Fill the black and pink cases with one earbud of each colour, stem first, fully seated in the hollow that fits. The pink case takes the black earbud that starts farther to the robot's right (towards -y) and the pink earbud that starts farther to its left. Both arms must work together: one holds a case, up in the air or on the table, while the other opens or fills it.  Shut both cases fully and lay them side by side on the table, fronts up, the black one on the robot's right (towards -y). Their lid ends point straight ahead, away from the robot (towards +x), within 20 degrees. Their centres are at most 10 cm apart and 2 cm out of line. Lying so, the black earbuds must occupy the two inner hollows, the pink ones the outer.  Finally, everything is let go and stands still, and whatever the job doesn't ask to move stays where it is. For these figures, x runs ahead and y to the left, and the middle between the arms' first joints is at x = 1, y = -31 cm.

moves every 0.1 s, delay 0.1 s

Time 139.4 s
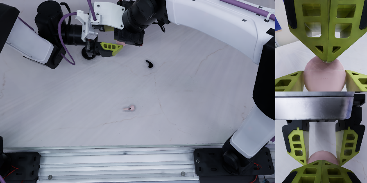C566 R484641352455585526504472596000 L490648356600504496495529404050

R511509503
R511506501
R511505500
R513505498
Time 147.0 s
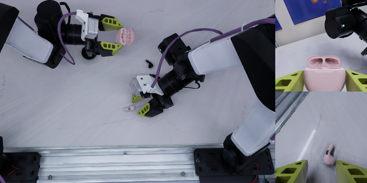C566 R495670310424555465460503592036 L490648357600504497496529404050

R493506504503501499500
R494508502
R494509501
R495508502
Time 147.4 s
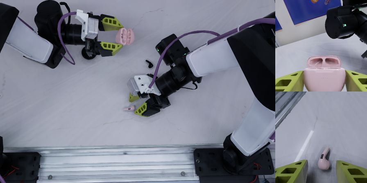C566 R494671310424555465460503592036 L490648357600504497496529404050

R497506502503501498500
R498505502502501498500
R499504501502501498500
R499503502502501498500
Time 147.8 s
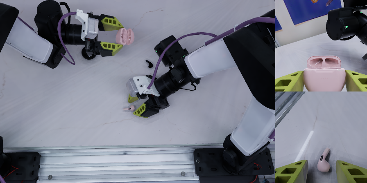C566 R494672310423554466461502592036 L490648357600504497496529404050

R499504501502500498500
R499503501502500498500
R500503502
R500502502
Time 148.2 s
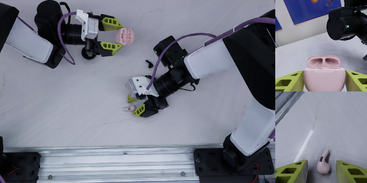C566 R493672310424555466461502592036 L490648357600504497496529404050

R500501502
hold
hold
hold
